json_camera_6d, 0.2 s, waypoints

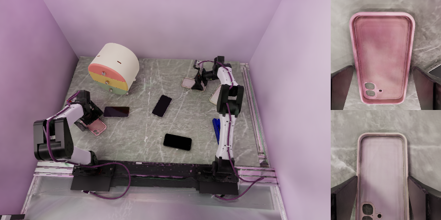R 179 -171 1169, -81 6 58, 28 -84 47, 75. L -407 68 1040, -30 21 93, 65 -67 36, 89. Camera 974, 1 -47 -88
{"right": {"position": [0.179, -0.171, 1.169], "rotation": [-0.513, -0.545, -0.663, 0.279, -0.836, 0.472], "gripper": 0.075}, "left": {"position": [-0.407, 0.068, 1.040], "rotation": [-0.696, -0.715, -0.060, 0.653, -0.665, 0.363], "gripper": 0.089}}

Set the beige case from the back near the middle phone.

{"right": {"position": [0.179, -0.171, 1.169], "rotation": [-0.513, -0.550, -0.659, 0.279, -0.833, 0.478], "gripper": 0.057}, "left": {"position": [-0.407, 0.069, 1.040], "rotation": [-0.696, -0.715, -0.060, 0.652, -0.665, 0.363], "gripper": 0.090}}
